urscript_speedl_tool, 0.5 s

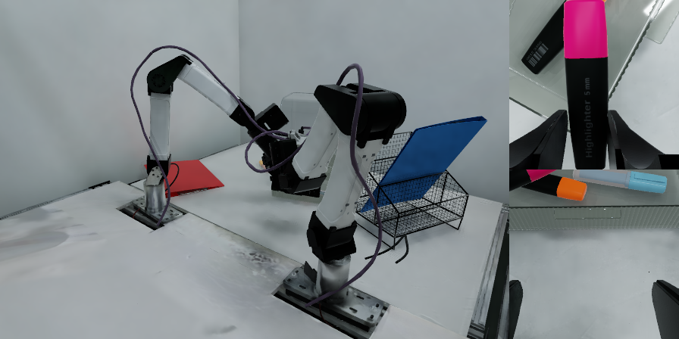R 133 404 896, 35 28 90, 93 0 -36, 83. L 86 427 1030, 59 78 20, 11 17 -98, 23. Camera 516, 0 37 93, 100 0 0

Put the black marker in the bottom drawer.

speedl(in_tool([0.000, 0.000, 0.000, 0.00, 0.00, 0.00]), a=5) # right
rq_move(18) # right
speedl(in_tool([0.107, 0.004, 0.090, -0.24, 0.20, 0.72]), a=5) # left
rq_move(232) # left
